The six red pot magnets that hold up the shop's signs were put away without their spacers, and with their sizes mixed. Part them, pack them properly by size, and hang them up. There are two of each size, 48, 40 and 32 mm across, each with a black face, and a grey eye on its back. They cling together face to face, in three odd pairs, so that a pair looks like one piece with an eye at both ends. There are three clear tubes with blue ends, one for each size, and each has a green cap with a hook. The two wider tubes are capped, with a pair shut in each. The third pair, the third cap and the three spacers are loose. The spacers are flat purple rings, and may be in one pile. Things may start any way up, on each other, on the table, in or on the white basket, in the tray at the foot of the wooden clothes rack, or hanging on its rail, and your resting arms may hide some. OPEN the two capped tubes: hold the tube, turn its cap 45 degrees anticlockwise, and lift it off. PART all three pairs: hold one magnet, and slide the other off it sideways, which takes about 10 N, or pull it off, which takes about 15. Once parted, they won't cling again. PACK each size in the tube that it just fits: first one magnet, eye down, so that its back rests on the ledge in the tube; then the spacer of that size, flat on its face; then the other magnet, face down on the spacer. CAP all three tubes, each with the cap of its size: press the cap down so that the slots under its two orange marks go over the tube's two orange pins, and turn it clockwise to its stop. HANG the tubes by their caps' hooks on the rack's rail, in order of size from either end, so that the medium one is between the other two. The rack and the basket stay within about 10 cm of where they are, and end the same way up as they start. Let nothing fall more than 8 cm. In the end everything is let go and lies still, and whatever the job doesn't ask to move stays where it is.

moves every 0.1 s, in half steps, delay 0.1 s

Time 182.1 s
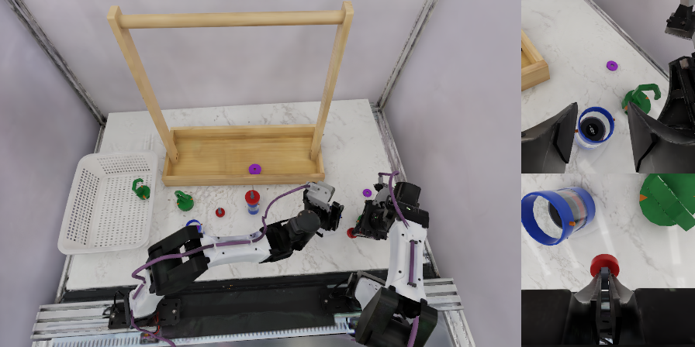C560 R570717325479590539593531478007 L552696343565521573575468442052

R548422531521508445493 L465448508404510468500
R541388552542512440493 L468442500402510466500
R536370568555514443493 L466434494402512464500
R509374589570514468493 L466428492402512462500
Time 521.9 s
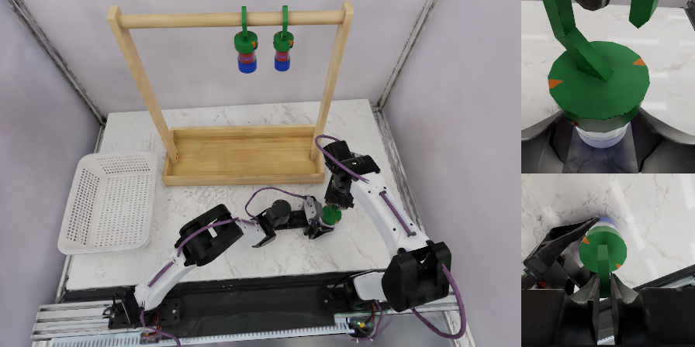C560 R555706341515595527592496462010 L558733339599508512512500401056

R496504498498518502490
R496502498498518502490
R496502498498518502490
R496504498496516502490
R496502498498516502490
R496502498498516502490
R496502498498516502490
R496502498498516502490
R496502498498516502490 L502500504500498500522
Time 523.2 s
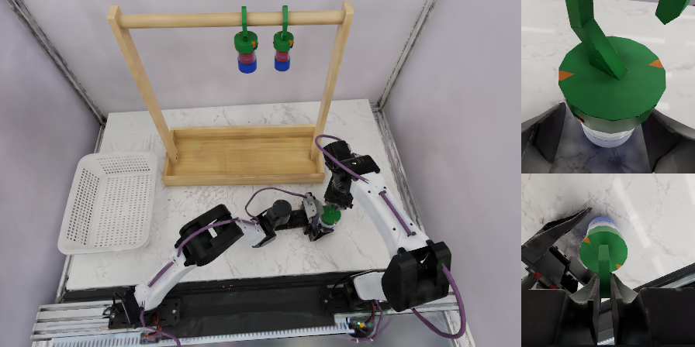C560 R554706341515595526590498457010 L557734341598511518518499402077

R498502498496506498491 L505488486504510496500
R498502498496504498491 L505490488504510496500
R500502498496504498491 L505490488504508496500
R500502498496504498491 L504490492504506496500
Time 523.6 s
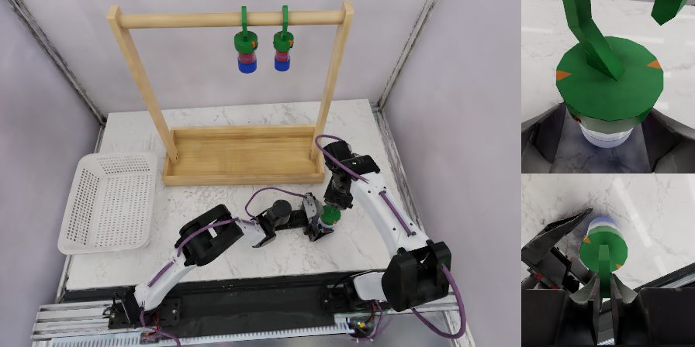C560 R554706341515595526590498456010 L557734340598510515516499401077

R505484490492496496491 L490486495504504494500
R509466484490486495491 L478482497506504492500
R506434492494488496491 L448478493506506494500
R506402498500490498491 L422470489506508494500
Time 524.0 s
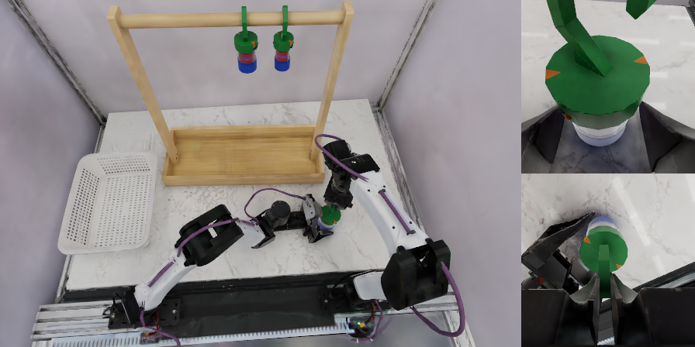C560 R554706341515596524591496458010 L555736337599510512512498401077

R502406502504492498491 L393446486510512493500
R502424504508496500491 L372430490510514493500
R494454496504484502491 L362416488515520491500
R491466487502474502491 L363404484517524487500
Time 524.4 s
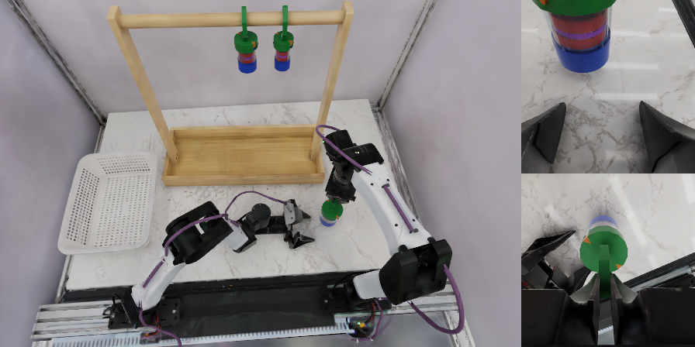C560 R554698342515596524592495460010 L536733333599511506506498400077

R479468487504452506491 L363404476519528487500
R471468486506436508491 L360412470519530489500
R459468482507416510491 L360422466516532493500
R449470475511404515491 L358430466514530493500
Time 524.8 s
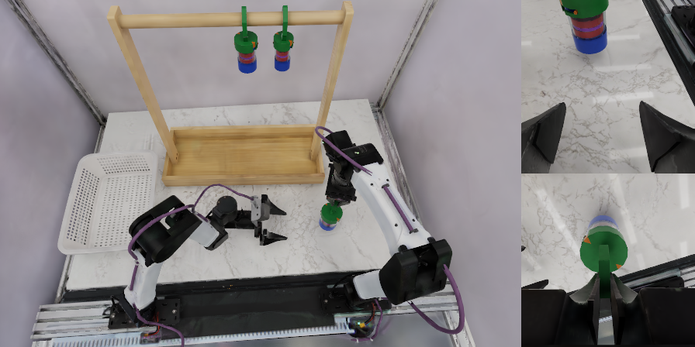C560 R552698340508597522598496482010 L514720331600506495495503400077

R447470475515398517491 L374442469512526495500
R447468477519394517491 L387458471508524498500
R447468483523394517491 L419474477504516502500
R445468485527394518491 L441486485500510504500
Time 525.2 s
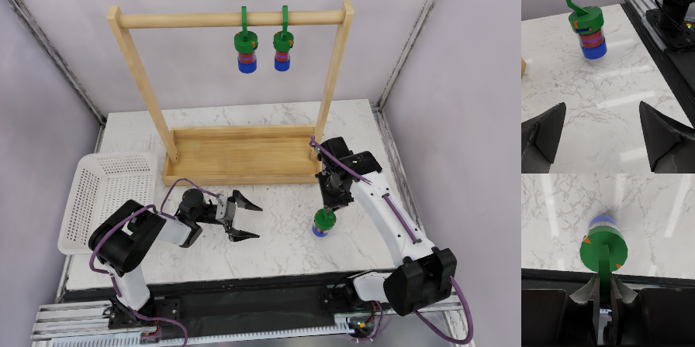C560 R546699335491597523596503527010 L496710329599502487486513402077

R441468486529394520491 L465500486496506504500
R439466488533394520491 L479512489492502506500
R436462490537394522491 L486516491490500505500
R434462490539394524491 L488516497492498506500
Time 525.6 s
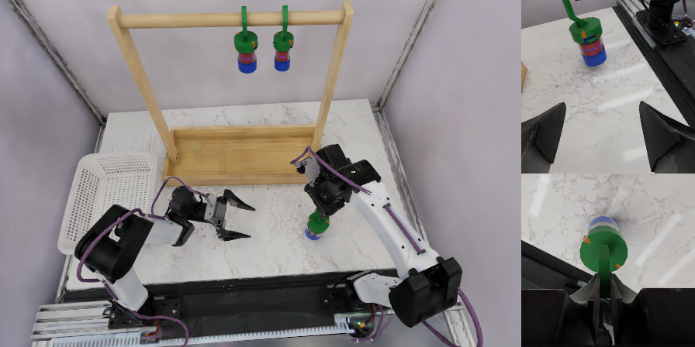C560 R540699332474594520573505568010 L493708328599502483483515403077

R432458490543396527491 L490514499492498506500
R430456490544396529491 L490514499492498506500
R427452488548398529491 L490512499492496506500
R423450487550398531491 L494506500494498504500
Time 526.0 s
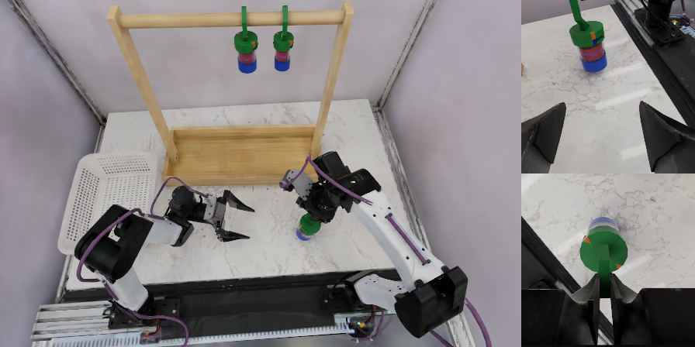C560 R534699329459590516536500593010 L492709328599503483483512402077

R419446485554398533491
R419442483556400537491
R419440481556404539491 L500498504
R419436479556408539491 L502496504
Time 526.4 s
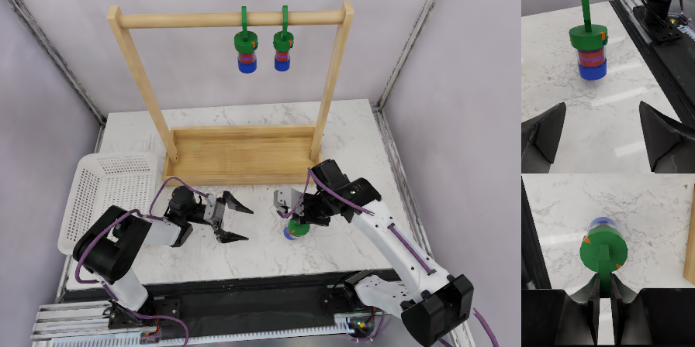C560 R528699326446583509494485599010 L492710327599504484483509402077

R421434479554416539491 L502496504
R425432480552422539491 L502496502
R433432480546434539491 L502496502
R439434480542444537491 L502496502
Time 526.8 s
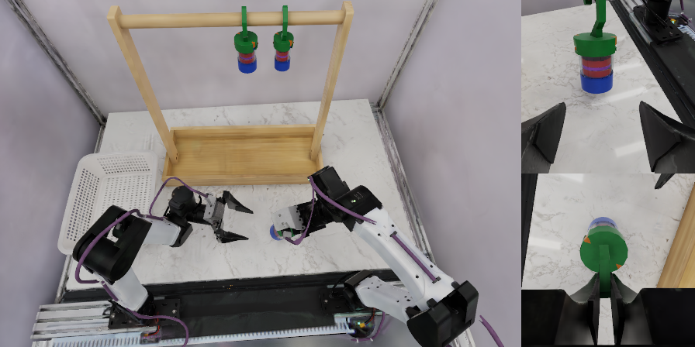C560 R521697323437577502464468588010 L492710327599504484483509402077

R449436485534456534491 L502496502
R455440487528466530491 L502496502
R460440492522474527491 L502496502
R464444494519480525491 L502496502
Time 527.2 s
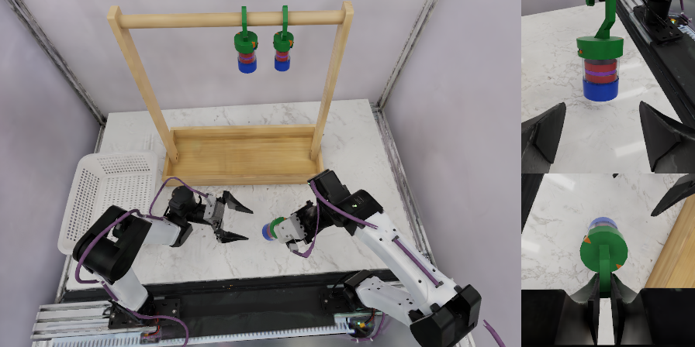C560 R519696321433575499455460580010 L492710327599504484483509402077

R466444494517484525491 L502496502
R468444494515486525491 L502496502
R468444494515486525491 L502496502
R468444494515486525491 L502496502
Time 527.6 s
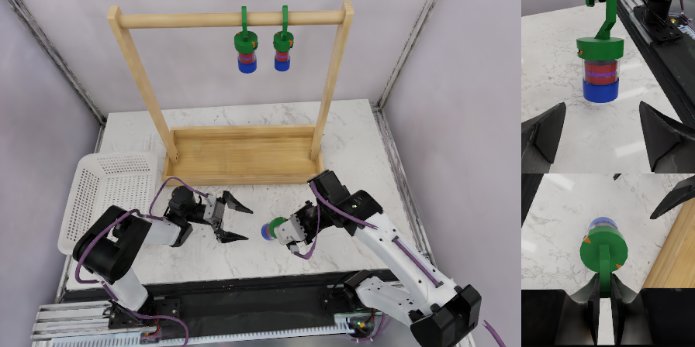C560 R519696321433574499454459578010 L492710327599504484483510402077

R470448496513488523491
R474456496509490519491
R482468501505494512491
R488478505504498506491
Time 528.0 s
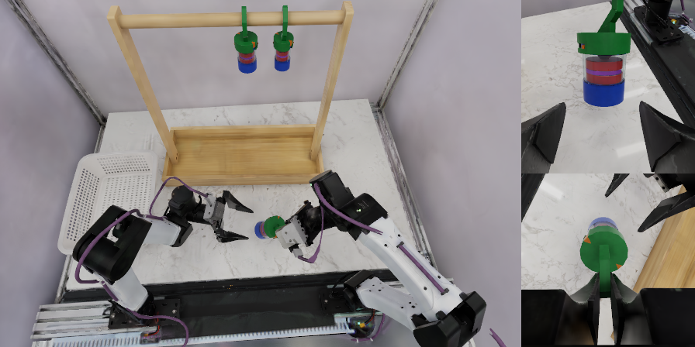C560 R516692320427568498454452574010 L492710328599504484483510402077

R494484506
R498492506
hold
R502502502
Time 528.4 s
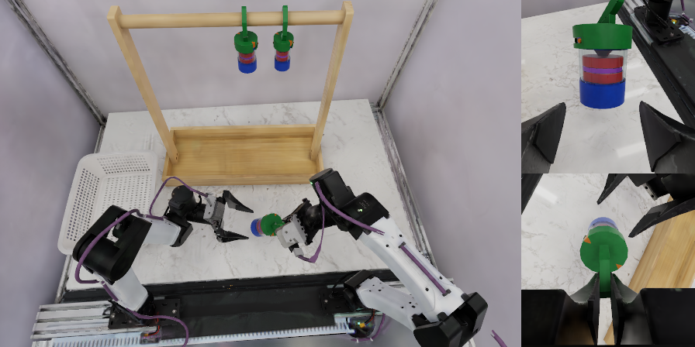C560 R514689320425566499454449573010 L492710328599503484483511402077

R502504502
R502504502
R502504502
R502504502
R504504500
R504502500
hold
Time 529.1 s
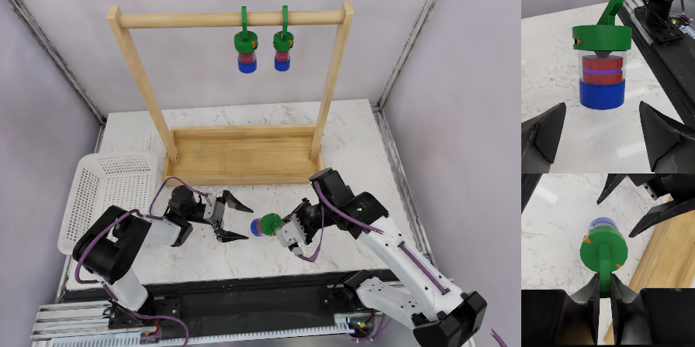C560 R514689321425566499454449573010 L492709328599503484483511402077

hold
L512500501500498498500
L522498499
L544500497500498496500
L565506492496500496500
L569516488492502496500
